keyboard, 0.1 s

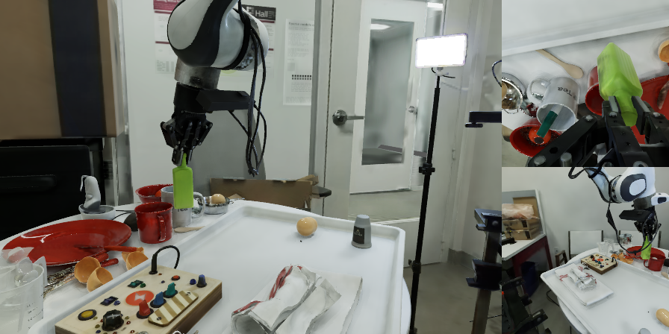R -151 119 727, -24 95 18, -59 1 -81, 20. Camera 328, 0 18 98, 100 -1 0

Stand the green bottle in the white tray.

> d22 f6 w18 e1 x20
